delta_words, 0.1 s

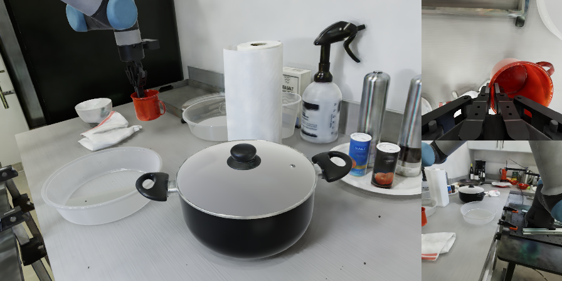R -262 260 948, 0 100 0, 61 0 -80, 4. Camera 392, -4 44 90, 100 9 0

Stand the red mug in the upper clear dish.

R left 3 up 43 near 41 tipaway 0 close 4
